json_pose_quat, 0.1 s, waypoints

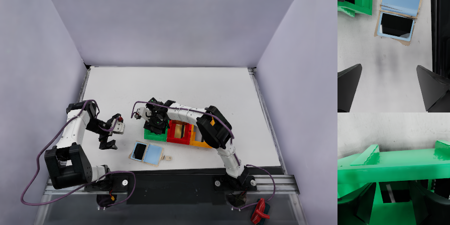R 294 74 20, 10 38 -92, 97 -22 2, 54. L 183 252 137, -3 -68 -74, -100 5 0, 90. Camera -169 17 957, 52 -1 -86, 0 -100 1
{"right": {"position": [0.294, 0.074, 0.020], "rotation": [0.121, -0.765, -0.611, -0.164], "gripper": 0.054}, "left": {"position": [0.183, 0.252, 0.137], "rotation": [0.264, 0.642, -0.675, 0.251], "gripper": 0.090}}

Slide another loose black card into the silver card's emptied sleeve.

{"right": {"position": [0.293, 0.076, 0.028], "rotation": [0.123, -0.766, -0.613, -0.153], "gripper": 0.051}, "left": {"position": [0.182, 0.253, 0.136], "rotation": [0.266, 0.642, -0.674, 0.250], "gripper": 0.089}}
